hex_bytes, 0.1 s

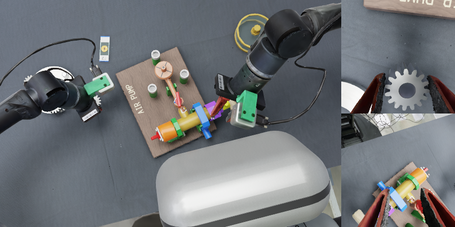R 112 792 142, -40 77 -49, -91 -32 24, 29. L -204 977 204, 23 97 11, 50 -2 -87, 42. Camera 1037, 0 98 17, 100 0 0

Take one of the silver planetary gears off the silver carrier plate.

800800800800800800AC57F88017FD800800800FFF
